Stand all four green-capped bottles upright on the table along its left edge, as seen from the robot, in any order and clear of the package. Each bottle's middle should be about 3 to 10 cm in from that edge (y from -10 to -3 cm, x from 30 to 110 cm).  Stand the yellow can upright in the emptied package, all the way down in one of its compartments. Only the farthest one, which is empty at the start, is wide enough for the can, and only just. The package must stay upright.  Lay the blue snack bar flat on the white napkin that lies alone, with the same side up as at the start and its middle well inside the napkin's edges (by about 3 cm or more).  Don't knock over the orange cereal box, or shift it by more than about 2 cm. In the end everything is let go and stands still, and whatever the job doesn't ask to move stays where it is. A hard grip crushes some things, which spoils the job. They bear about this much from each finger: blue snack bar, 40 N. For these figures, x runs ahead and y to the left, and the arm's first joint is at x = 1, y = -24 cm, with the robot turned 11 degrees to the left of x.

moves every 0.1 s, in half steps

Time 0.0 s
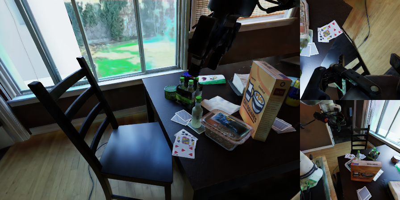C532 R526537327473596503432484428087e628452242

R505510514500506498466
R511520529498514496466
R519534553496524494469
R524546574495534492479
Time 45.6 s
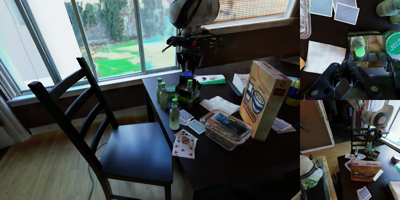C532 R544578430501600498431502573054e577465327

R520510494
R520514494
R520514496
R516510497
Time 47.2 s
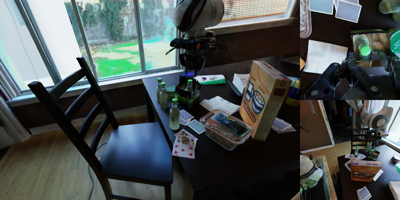C532 R547580429500600500432500573054e577463325

R502502502
hold
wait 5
R496516504500490500500
R493530509500482500500
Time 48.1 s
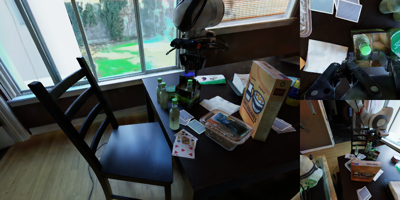C532 R547581429500600500430500572054e577464325

R493542509500484500500
R493550509500490500500
R493548509
R493540507
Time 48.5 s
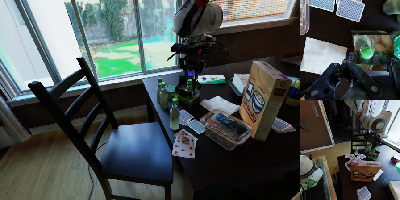C532 R547586430501600500427501568054e576465327

R493528507
R493522507
R493520507
R493522507
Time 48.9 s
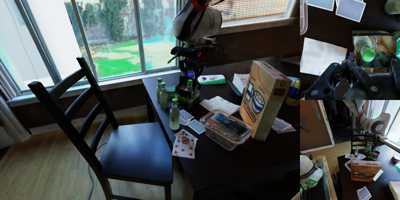C532 R547589430501600500427501568054e576467328

R493526507
R493524507
R493520507
R493514507
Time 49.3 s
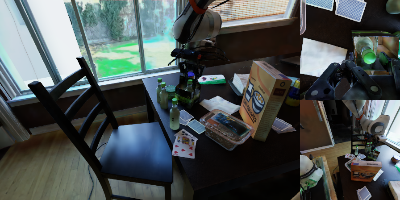C532 R548591430501600500427501568054e575468329

R493510507
R493508507
R493506507
R495504506
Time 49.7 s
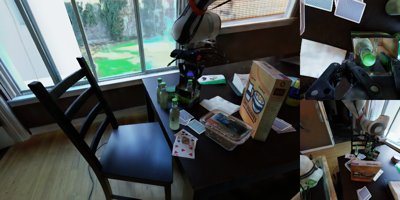C532 R547592430501600500426500568054e575468329

R499502506
R501500506
R501500506
hold
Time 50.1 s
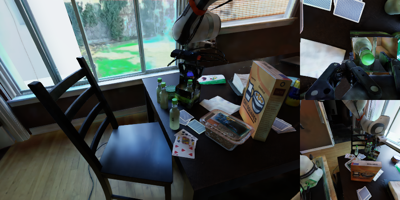C532 R547592431500600500426500568054e576469330

hold
hold
hold
hold
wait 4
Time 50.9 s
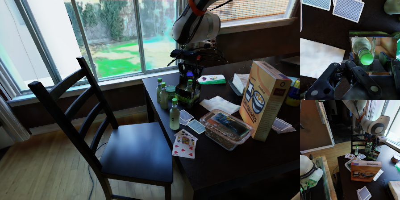C532 R546592431500600501426500568054e576469330

R500498496498500500460
R502498496498500500460
R502498496498500500460
R502498498498500500460
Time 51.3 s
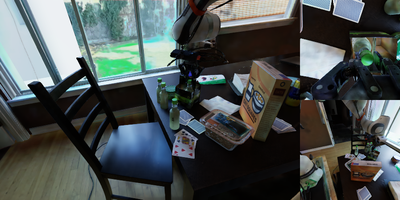C532 R546592431500600500426500568028e576469330

R500498498500500500469
R500498500500500500474
R500498500500500500474
R500498500500500500474
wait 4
R502484496498500500490
R503470492496500498490
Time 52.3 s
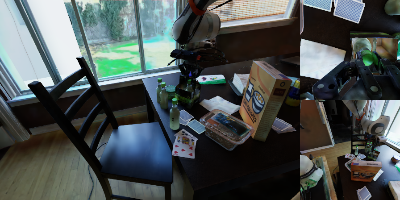C532 R546592430500600499426501568026e576469330

R503442494
R504418496
R506398497
R508390495
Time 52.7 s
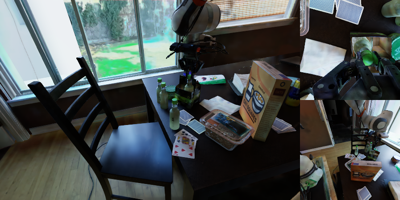C532 R546583430500600497426502568026e577466328

R510388495
R510392495
R510396497504500498490
R508400501506500496490
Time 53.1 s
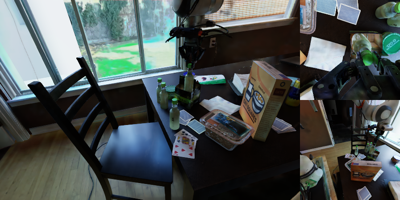C532 R545568430498600497426500568026e579461324

R510414501506500496490
R510428501506500496490
R512454499505500494490
R512474499503500494490
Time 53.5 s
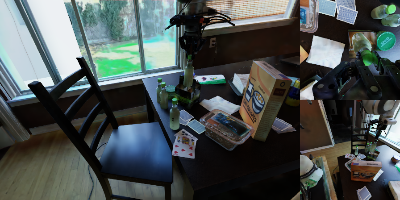C532 R545558431497600498426499568026e580459321

R512488499503500492490
R512494499503500492490
R512494501503500492490
R512494501503500492490
